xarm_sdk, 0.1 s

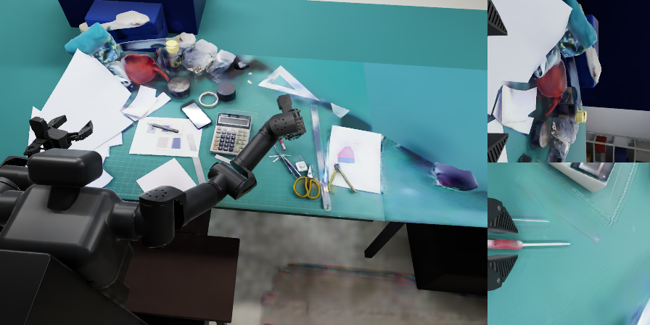R 583 -575 43, 39 16 -91, 37 -93 0, 26. L 481 223 200, 95 -17 -28, -16 -99 3, 108. Camera -351 -492 1257, 54 5 -84, 9 -100 0
right.set_servo_cartesian([582.8, -575.3, 43.2, -179.9, -25.1, 21.8])
right.set_gripper_position(209)
left.set_servo_cartesian([481.3, 223.2, 199.5, 174.8, -73.9, -4.5])
left.set_gripper_position(850)

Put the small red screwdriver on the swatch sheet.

right.set_servo_cartesian([583.6, -574.5, 37.9, -179.9, -25.1, 22.0])
right.set_gripper_position(213)
